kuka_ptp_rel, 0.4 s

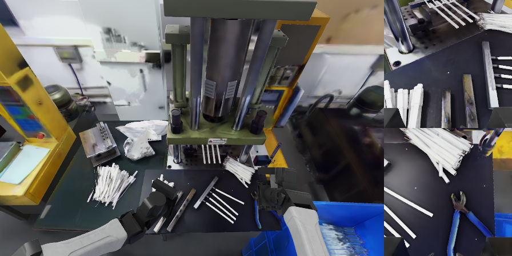R joints -12 61 51 -50 -6 -10, 222 -316 187, 49 0 -87, 0 -100 -1, 27. L joints -48 73 30 10 -13 -9, 255 51 139, 72 -45 -53, -52 -85 0, 33. Camera -47 -7 909, 69 -4 -72, -2 -100 3

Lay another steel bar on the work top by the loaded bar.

R: GRIP(27.1)
L: PTP_REL {A1 -0.37, A2 -2.01, A3 2.25, A4 -7.25, A5 -0.58, A6 -0.10}
L: GRIP(33.0)
